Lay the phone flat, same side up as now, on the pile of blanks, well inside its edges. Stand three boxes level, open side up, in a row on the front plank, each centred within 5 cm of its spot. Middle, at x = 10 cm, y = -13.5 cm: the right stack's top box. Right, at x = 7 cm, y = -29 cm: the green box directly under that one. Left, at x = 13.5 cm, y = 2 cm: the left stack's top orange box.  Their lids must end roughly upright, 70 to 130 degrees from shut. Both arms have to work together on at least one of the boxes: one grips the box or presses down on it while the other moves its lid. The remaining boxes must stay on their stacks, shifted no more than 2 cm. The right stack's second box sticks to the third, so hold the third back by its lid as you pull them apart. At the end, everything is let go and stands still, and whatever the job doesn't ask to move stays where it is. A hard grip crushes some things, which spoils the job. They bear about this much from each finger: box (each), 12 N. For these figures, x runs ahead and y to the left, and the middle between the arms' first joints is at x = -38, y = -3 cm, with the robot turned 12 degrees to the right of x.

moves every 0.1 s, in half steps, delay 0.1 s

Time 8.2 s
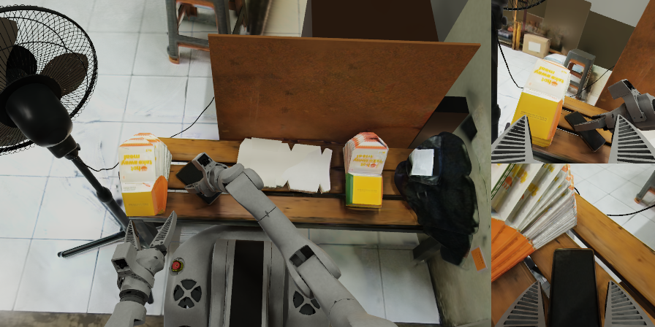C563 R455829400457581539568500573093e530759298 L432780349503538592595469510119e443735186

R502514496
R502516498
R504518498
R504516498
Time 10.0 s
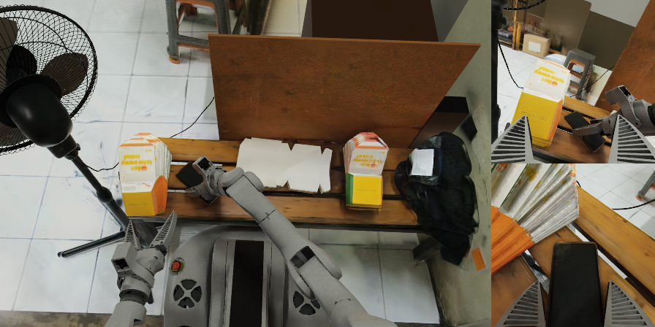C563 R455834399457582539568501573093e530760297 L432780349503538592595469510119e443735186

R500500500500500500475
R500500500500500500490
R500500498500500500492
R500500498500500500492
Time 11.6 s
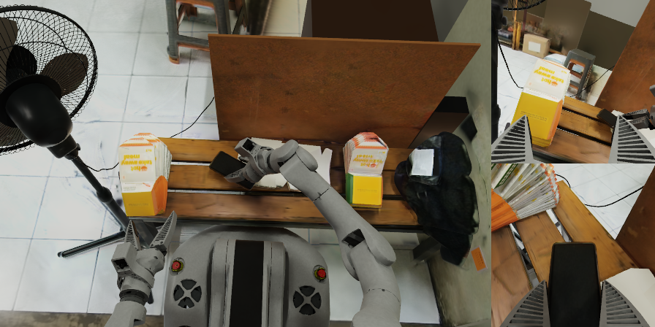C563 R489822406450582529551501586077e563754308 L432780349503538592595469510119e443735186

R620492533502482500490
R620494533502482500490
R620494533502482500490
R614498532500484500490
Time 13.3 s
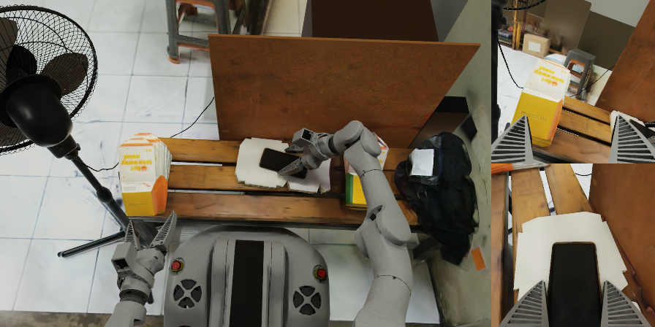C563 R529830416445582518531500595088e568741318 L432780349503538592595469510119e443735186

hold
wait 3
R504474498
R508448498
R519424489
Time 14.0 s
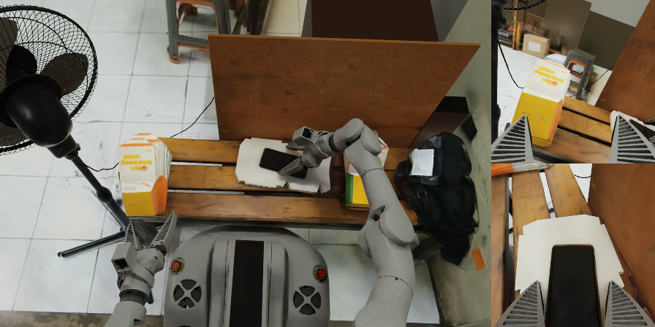C563 R529826416446582518531500595095e572741317 L432780349503538592595469510119e443735186

R527410482500500498500
R556424455507498482524
R578442430512496467524
R599460408514496455513e630462419
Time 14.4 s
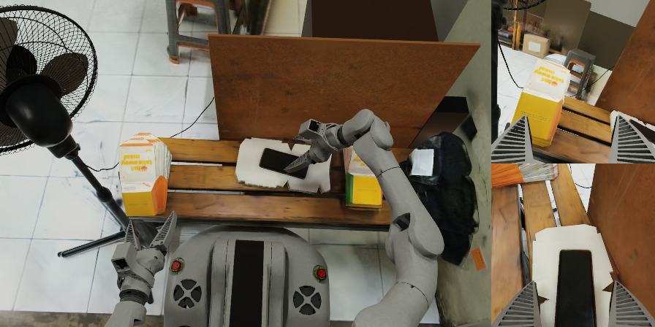C563 R536810411451585520529495595112e587738310 L432780349503538592595469510119e443735186

R607466402515496453500e616450417
R607458410518494455500
R605462414517494453500
R599466410518496455500
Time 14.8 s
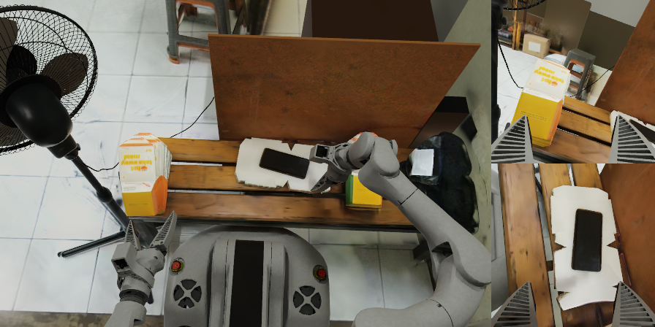C563 R555803392480594528520476595118e608730295 L432780349503538592595469510119e443735186

R595462409516496457500
R599484434512496463500
R596502465509498473500
R576516492505500486500
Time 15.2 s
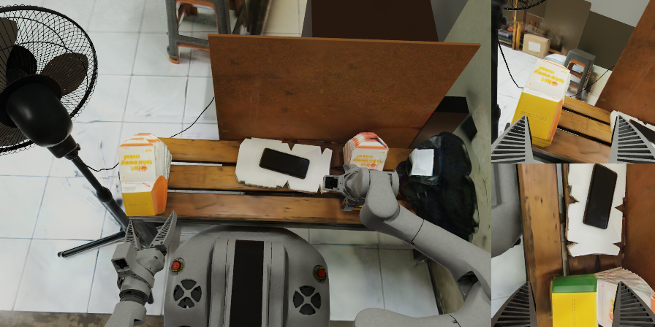C563 R575798378505592538508462592118e618723281 L432780349503538592595469510119e443735186

R552528505
R526522505
R510510499
hold
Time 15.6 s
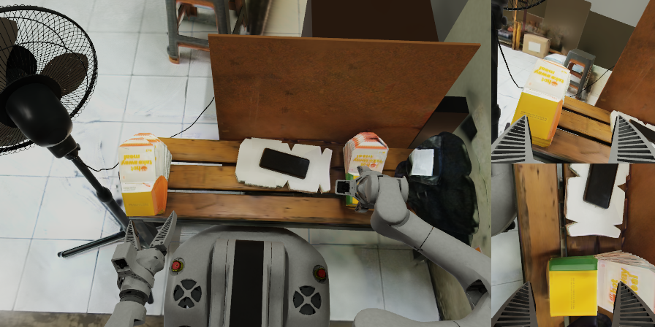C563 R584801378509591540507460591118e620722276 L432780349503538592595469510119e442735186

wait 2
L523500513500504500500
L545498526498508500500
R502516508500500500496 L581498544498516502500e434568542
R503532514 L603492558498520502500e424594568
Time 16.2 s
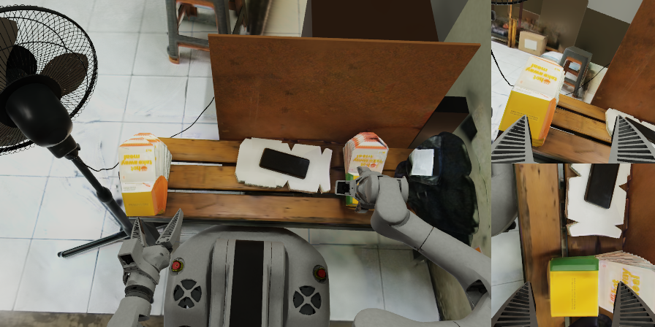C563 R584802379509591540507460591118e619722276 L438781352506539592595469507119e440741190

R503552518 L622490565498526500500
R503564524 L622488567498526500500
R501554520 L620484569500524502500
R499540512 L616488570500522502500
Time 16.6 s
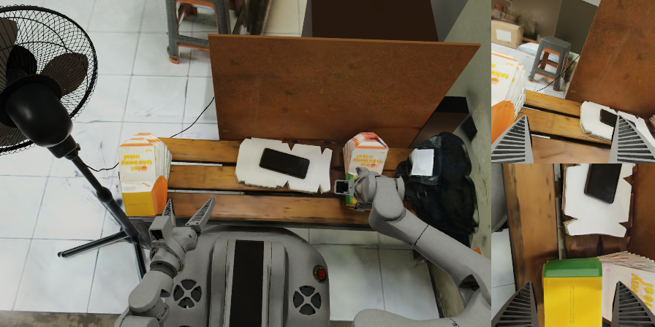C563 R585812383509591540507460591115e618726278 L462780364521542588595469492119e431760208

R498520506 L610490570500522502500
R500510500 L610490570498522502500
L610490572498520502500
L612488572498520502500e522530647
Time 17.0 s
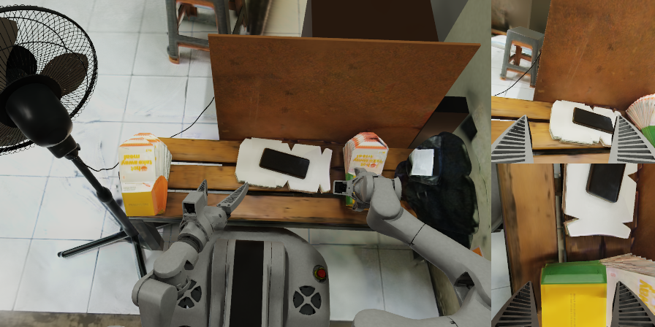C563 R585815384509591539507460591115e617728279 L486780376534544583592469478119e435775236

L612494570498522502500e516516637
Re498512496 L616498568500524502500
Re498512496 L618508566498524502500
R495510490 L620514561498524500500
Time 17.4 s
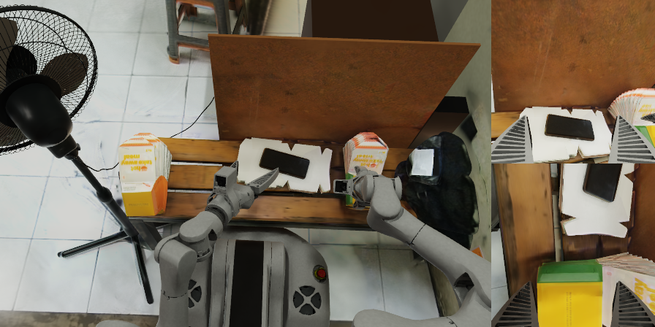C563 R586815385509591540507459591115e617729278 L509781389546546576589470465119e439778262

L619520559498524500500
R500494506 L617524560498524500500
R500494504 L615530560498524500500e492464613
R500496502 L611532560498524500500e492456615
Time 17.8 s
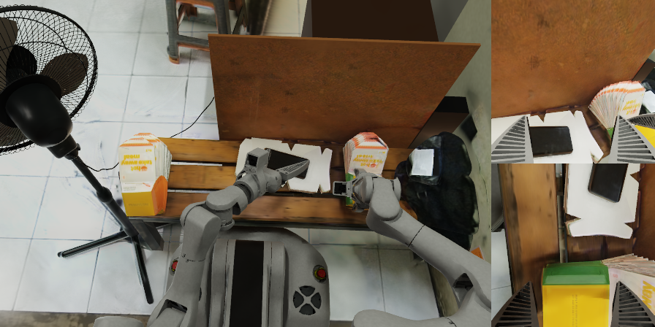C563 R585816384509592539507460591115e616729278 L534787400558548565581469450119e441774283

L600536565498522502500
L606532562498522502500
L591530559500516502500
L575526556502510500500
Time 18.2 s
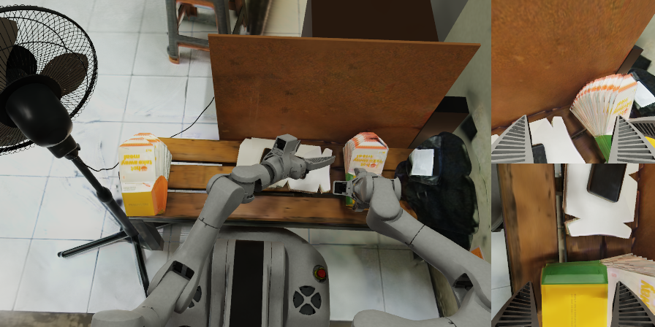C563 R585816384509592539507460591115e616729278 L555796410568550554572468439119e443764303

L555522545
L540516536
L521506519
L508498508
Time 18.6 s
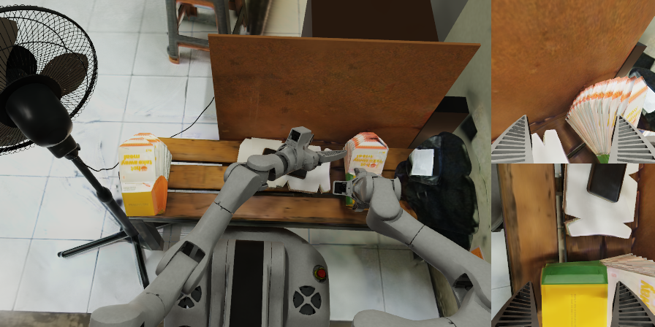C563 R585815384509591539507460591115e616729278 L566801418570550552570468437119e448756313

hold
hold
hold
R500500500500500500478
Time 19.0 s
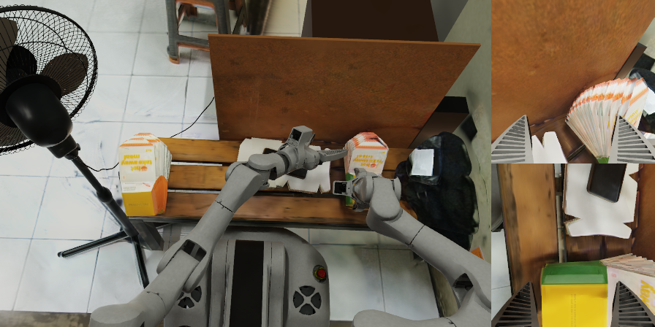C563 R585815384509591539507460591115e616729278 L566801418570550552570468436119e449755313

R500500500500500500478
R500500500500500500492
hold
hold
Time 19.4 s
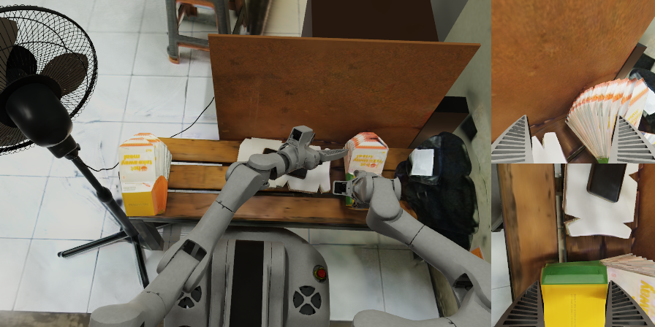C563 R585815384509591539507460591095e616729278 L566801419570550552570468436119e449755314

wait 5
L513510509
L527518517
L531520518
L529518516
L516506501
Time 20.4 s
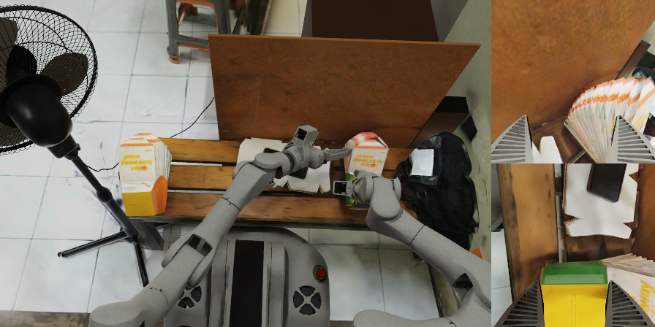C563 R585815384509591539507460591095e616729278 L571805421569550552570468436119e452751316

L505492488e490500503
L501488482e484506499
L497490482
L501508488
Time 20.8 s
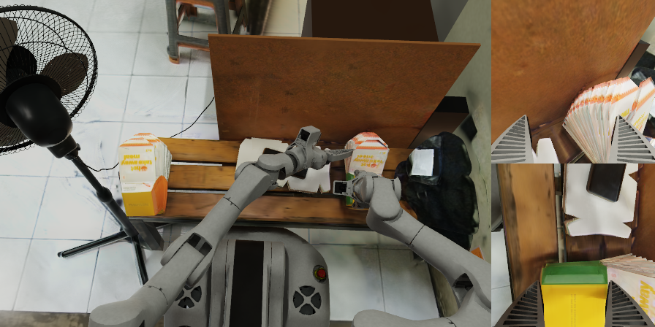C563 R586815384509591539507460591095e616729278 L572804420569550553571470436119e452750317

L506526492
L506538492
L506538494
L504526498
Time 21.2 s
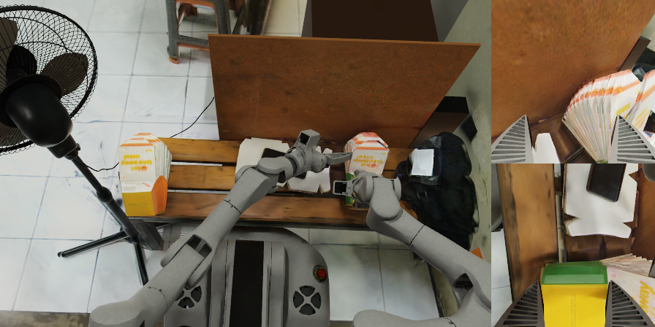C563 R586815384509591539507460591095e616729278 L572808419569550552570469436119e452751317

L504514500e501488512
L504504504e497486514
Re498510494 L500502504
R500494494e500506492
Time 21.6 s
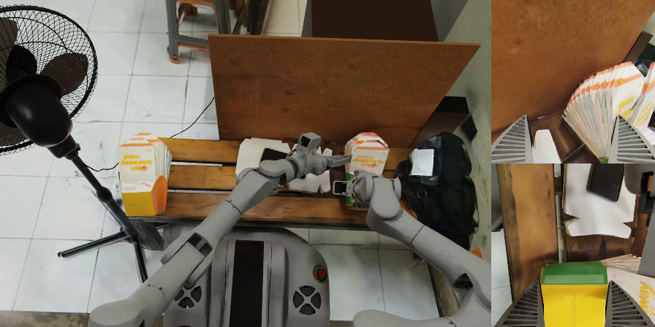C563 R585815384509591540507460591095e616729278 L573811419569550552570469436119e453749318

R499494486
R501482486
R501474486
R504480492
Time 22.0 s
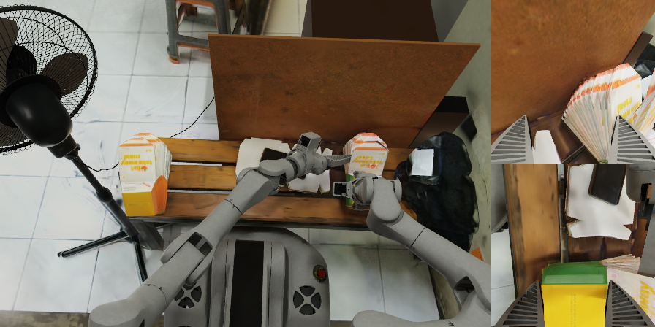C563 R584813382509592539506460592095e617729277 L573811419569550552570469436119e453749318

R504488500
R504492504
R504492504
R504492504
R504492504
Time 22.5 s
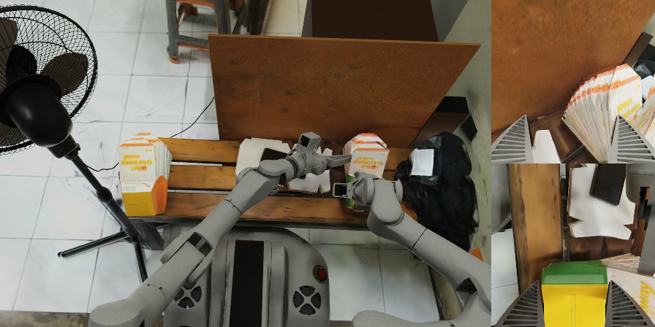C563 R584812381509592539506460592095e617729276 L573811419570550552570468436119e453749318

R502494504
R502498502
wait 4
R500492498 L483488487
R500486494 L465476474
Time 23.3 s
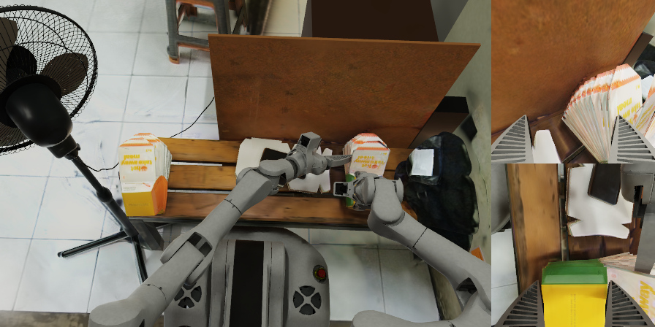C563 R585811381509592539507460591095e617728276 L573810419570549552570469436119e451750317

R498482492 L441460455
R498480492 L425450442
R495476490 L424434438498502504500
R493474488500498502500 L428426438498504506500
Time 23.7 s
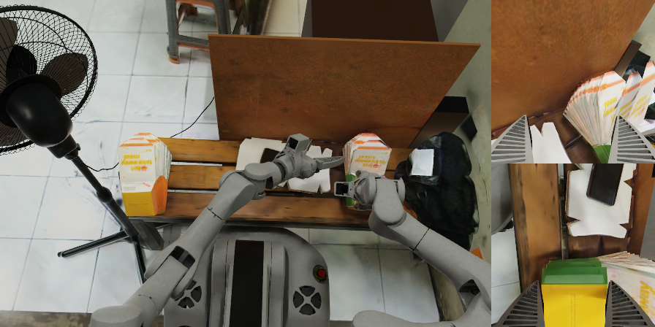C563 R585808380509591539507460591095e618726275 L561800411569549552570468436119e441759311

R473464485510482505500 L439410443500508506460
R455456482518468507500 L445404449502508508460
R444462469521458509500 L449396453502508508460
R431494444517450511500 L453390451502508508461
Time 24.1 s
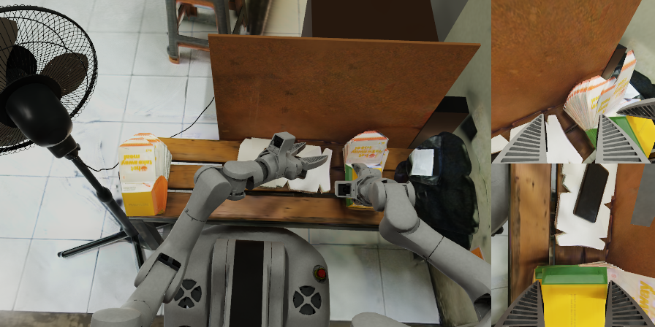C563 R579795382501586550498450586095e621722268 L548781401569553549569472434070e433761308

R408494431521438515500e469604339 L455388452502508508470
R398476426529426516500e456620324 L436382461505506510493e414416571
R411472409533424518500e452614316 L427366456505508512500e416402573
R436472399535424516500e454590326 L421352452505508512500e378352579
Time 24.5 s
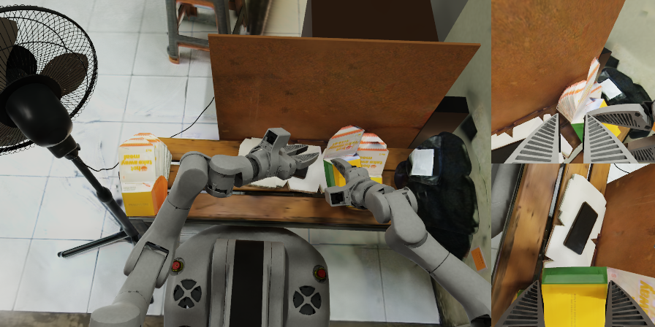C563 R562788383481579559480438576095e619730258 L543765392570555545566473430034e425752315

R469488402529438510500e464558358 L451350445505506512500e366306582
R481500413520452507500e474532399 L471360442505504512500e376272573
R488516437506472504500e485514443 L488400467505496510500e423314550
R494520470498492502500 L502432506508490504500
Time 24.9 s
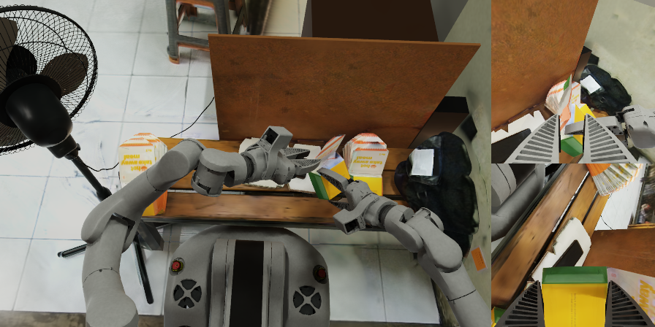C563 R554782372456566561462425554095e614740241 L540744378570559540562476426034e409727327

R498508494 L516466499
R498506494 L508484498
R498506496 L504496498
R498506496 L504498496
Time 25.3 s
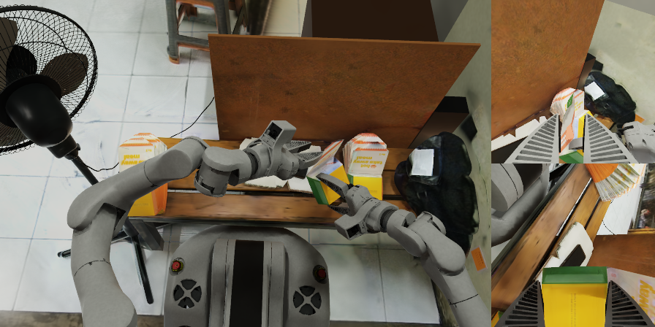C563 R553784370454566560461425554095e614741239 L541738379568558544565479427034e407715330

R498504496 L502498496
R498502498 L502498498
hold
hold
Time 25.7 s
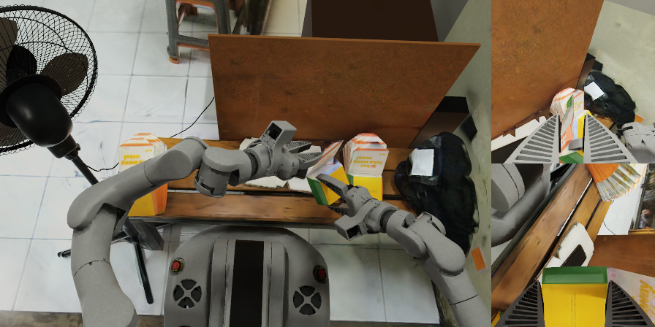C563 R553784370454566559461425554095e614741239 L541738378569558544565479427034e408715330

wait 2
L517512509
L531524520
L544540532498498500500e527490515
L550550535e531486516
L538528542500496498500
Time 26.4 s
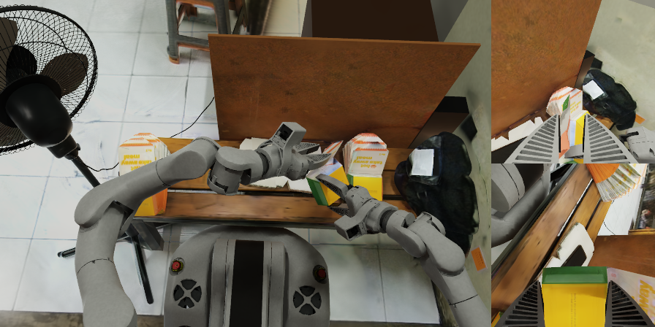C563 R553784370454566559461425554095e613741239 L549745381569559543564478427034e412715332

L532522530
R498498500502500504500 L511510519496496496500
R496498500504498506500 L495498514492496494500e484478499
R496498498508498508500 L479490517485496489495e468474494
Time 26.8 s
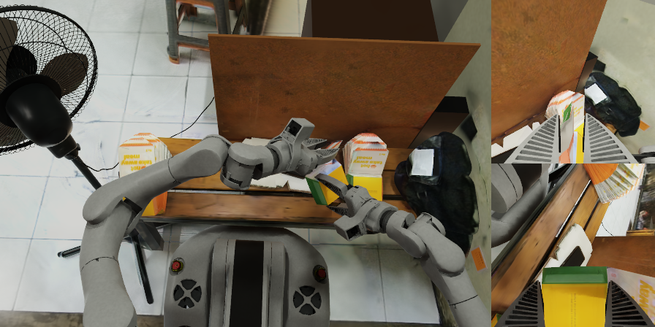C563 R552783370453565560462424552095e613741238 L554748386569558543565475428034e415715333

R490496499513498511500 L466480530483494487495
R486494499515498517500 L456482534477492483488
R484494499517498519500 L454486533471492480491
R482494497521496521500 L444494535467492476500
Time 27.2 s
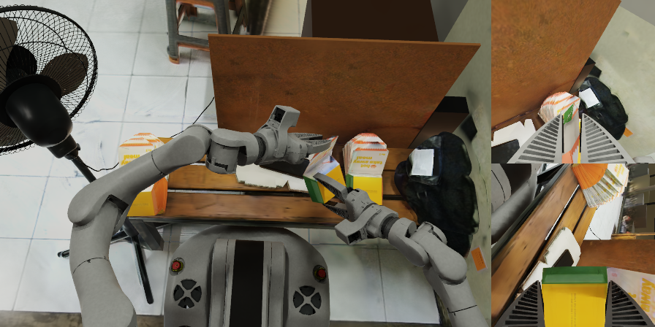C563 R550782371446554565468416543095e609746234 L549744390575555536563458435022e408712331

R478490497523496523500 L438496533466492472500
R478488499523496525500 L434502534464490470500
R476484501525496525500 L432508532462490470500
R476480507525496525500 L431512528462490470500
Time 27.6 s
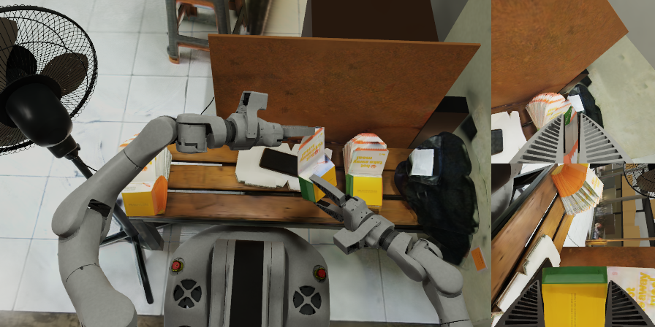C563 R544780370437534570480406527095e603752229 L538740395585545528553431451020e399715325

R474476507525494525500 L433514524462490468500
R474474509527496525500 L437518520464492468500
R475474511525496525500 L439522517466492468500
R479474511523496523500 L447522513470494470500
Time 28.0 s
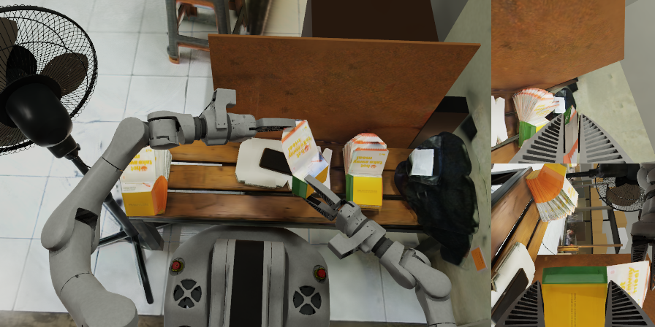C563 R538777371430510571496401509095e595760230 L526740400593530523536410474020e393720319

R483474511523498519500 L454522509472494473500
R482476509519498517500 L462520504477496477494
R484478509515498515500 L468518502481496479494
R490484509511498511500 L476514501485496485500
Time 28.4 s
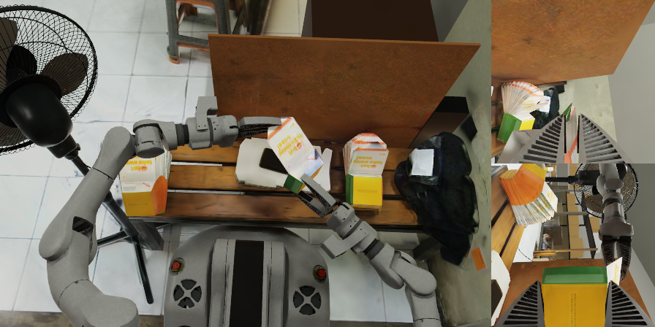C563 R533773372428491569508400495095e589766235 L519743401596516522518402492016e391724316

R494488506508498508500 L482512499489498491500
R498492504504500504500 L490506499494500494500
R500494504 L494504500e502510498
R500496502
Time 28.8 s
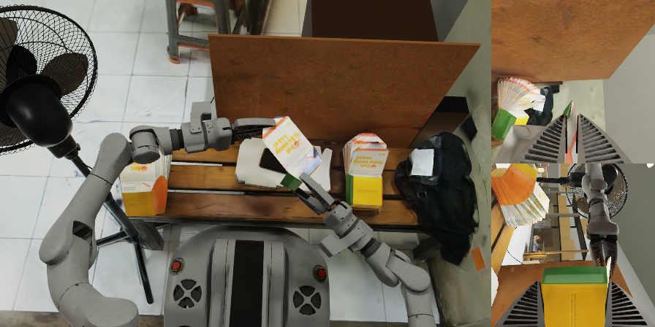C563 R532771372428485568513401491095e587768238 L516744402597511523512401498014e391727314

L500504496
L498504498
hold
hold
